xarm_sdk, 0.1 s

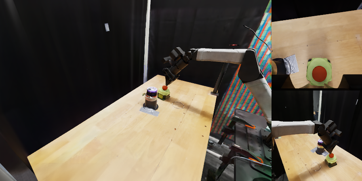R 555 -47 127, 60 -5 -80, -9 -100 0, 30. Camera 274 648 467, 56 -67 -49, -76 -65 1
arm.set_servo_cartesian([554.8, -46.8, 127.4, -179.8, -36.7, -5.1])
arm.set_gripper_position(348)

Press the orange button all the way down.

arm.set_servo_cartesian([513.5, -40.0, 177.7, -179.9, -37.7, -5.0])
arm.set_gripper_position(345)
